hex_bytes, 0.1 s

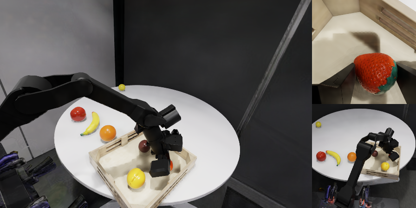R 94 442 360, 46 89 -3, -11 2 -99, 39. Camera 475, 5 47 88, 99 -11 0

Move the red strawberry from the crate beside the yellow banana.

8087BA72A8318087CCA26
